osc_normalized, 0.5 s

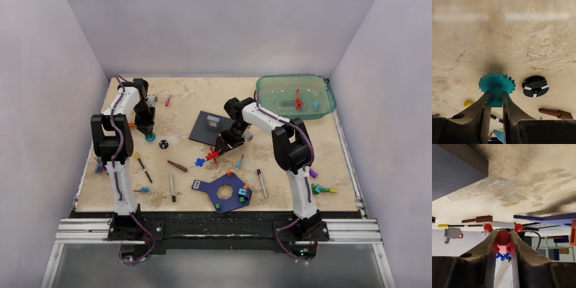R 300 -1 59, -28 37 -89, -81 -59 1, 18. L 400 303 47, 1 -3 -100, 0 -100 3, 14. Camera -155 12 954, 48 0 -87, 0 -100 0

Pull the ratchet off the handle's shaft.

[-0.002, 0.000, -0.003, -0.001, 0.009, -0.005, 1.00, -0.002, -0.001, -0.056, -0.001, 0.000, 0.003, 1.00]
